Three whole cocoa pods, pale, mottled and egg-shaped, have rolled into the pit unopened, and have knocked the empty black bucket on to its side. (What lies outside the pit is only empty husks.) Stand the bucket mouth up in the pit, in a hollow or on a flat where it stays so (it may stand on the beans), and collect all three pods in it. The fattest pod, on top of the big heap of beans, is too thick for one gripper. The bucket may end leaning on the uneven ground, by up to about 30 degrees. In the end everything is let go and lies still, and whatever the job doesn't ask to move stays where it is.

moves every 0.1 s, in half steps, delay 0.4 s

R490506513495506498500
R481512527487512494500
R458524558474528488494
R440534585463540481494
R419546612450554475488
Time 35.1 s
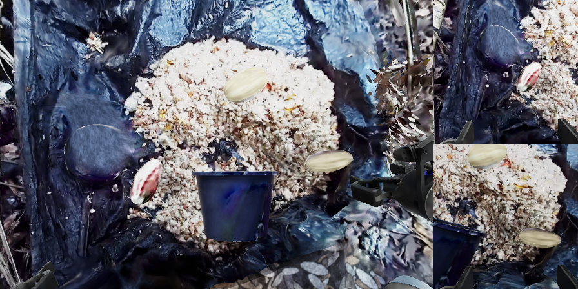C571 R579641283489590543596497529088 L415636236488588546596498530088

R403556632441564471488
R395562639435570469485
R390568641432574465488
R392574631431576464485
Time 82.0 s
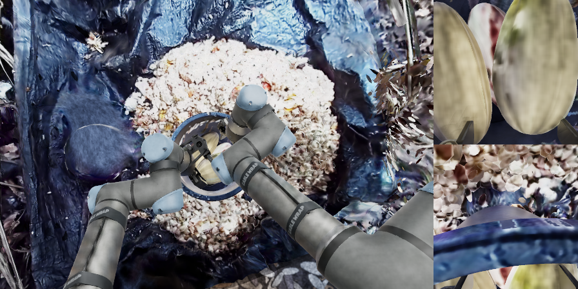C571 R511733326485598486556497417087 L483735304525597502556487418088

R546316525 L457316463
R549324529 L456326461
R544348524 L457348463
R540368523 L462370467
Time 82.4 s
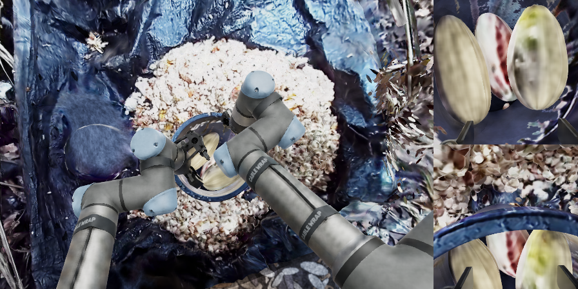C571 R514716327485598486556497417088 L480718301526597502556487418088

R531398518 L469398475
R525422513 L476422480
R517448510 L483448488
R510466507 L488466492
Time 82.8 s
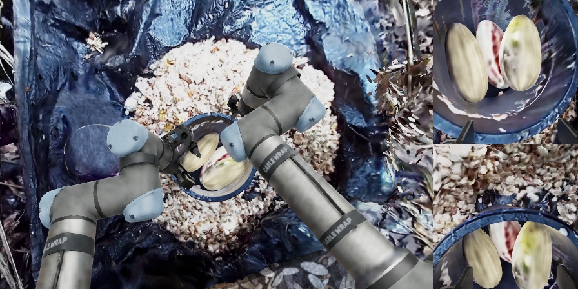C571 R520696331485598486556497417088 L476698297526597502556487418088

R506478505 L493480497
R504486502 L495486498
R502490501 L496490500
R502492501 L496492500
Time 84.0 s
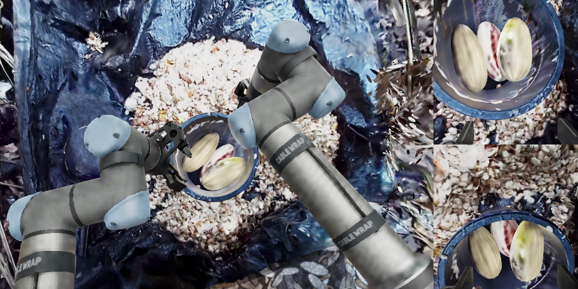C571 R523686332485598487556497417088 L472688294525597502556487418088

hold
hold
hold
hold
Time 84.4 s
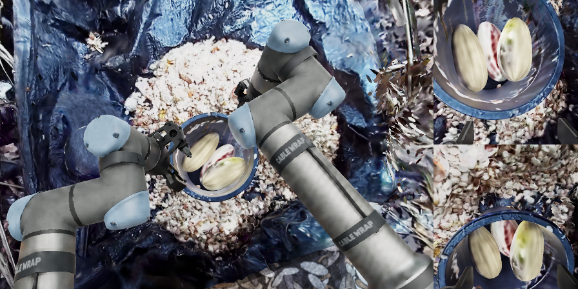C571 R523686332485598487556497417088 L472688294525597502556487418088

hold
hold
hold
hold
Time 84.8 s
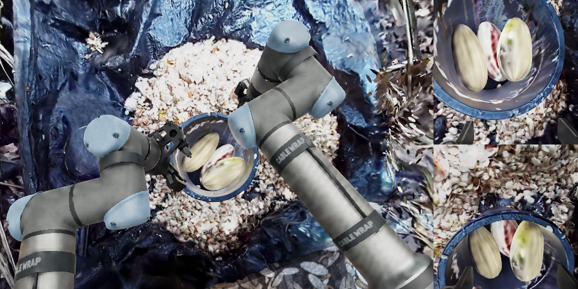C571 R523686332485598487556497417088 L472688294525597503556487418088

hold
hold
hold
hold
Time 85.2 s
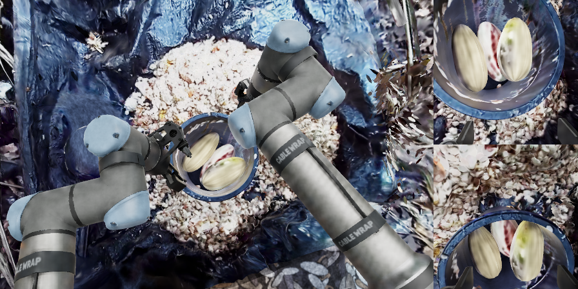C571 R523686332485598487556497417088 L472688294525597503556487418088

done
